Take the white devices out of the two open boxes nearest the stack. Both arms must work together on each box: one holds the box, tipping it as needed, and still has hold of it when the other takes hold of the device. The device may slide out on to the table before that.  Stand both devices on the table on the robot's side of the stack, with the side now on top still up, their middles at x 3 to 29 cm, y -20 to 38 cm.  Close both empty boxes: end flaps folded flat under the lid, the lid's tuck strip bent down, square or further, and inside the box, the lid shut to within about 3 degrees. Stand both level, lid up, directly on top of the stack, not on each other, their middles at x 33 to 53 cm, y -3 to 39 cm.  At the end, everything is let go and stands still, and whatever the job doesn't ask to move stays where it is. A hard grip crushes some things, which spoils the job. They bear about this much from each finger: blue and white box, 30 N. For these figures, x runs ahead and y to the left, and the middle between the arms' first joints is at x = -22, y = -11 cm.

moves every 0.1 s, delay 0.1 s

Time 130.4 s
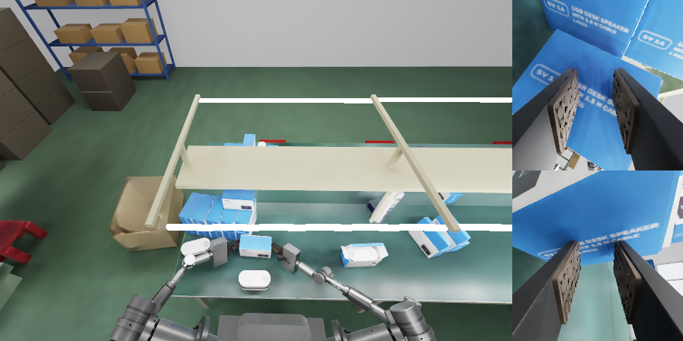C549 R516819381429525566504408539025e642778280 L467818385582530548505412547025e369778266

R476455499499498501500 L480456497500499501500
R476454499e468511485 L480456498
R476454499500498501500e468509491 L480456497500499501500
R476454499 L480456497
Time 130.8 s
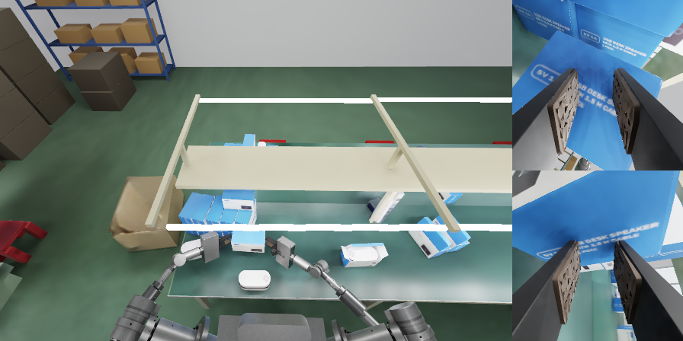C549 R507799382428525564503408539025e628784270 L458799385581531551504412547025e359773264

R475454498500498502500 L480456498500499501500
R476456498e469504505 L481458498e486491497
R478458499500498501500 L482461498500499501500e488491498
R484469499 L488472498
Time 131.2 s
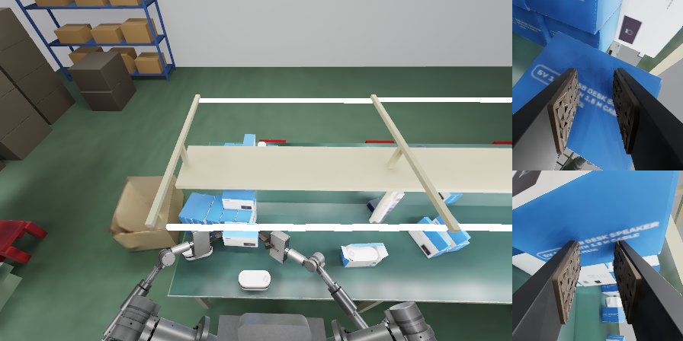C549 R498781382426524563503408539025e615786270 L449780385579532552504412548025e351768263

R489481499 L494483498
R494492498 L499493498
R497497498 L501498498
R498499498 L502500498
